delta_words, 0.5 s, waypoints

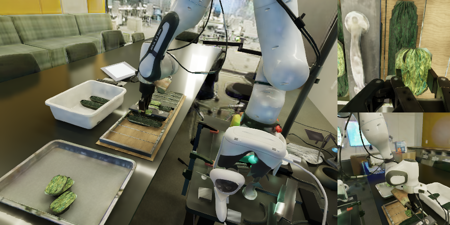R -65 494 838, -4 100 1, -23 0 -97, 39. Camera 586, 6 50 86, 99 -12 0

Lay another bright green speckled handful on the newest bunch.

R left 2 up 5 away 10 cw 3 close 39
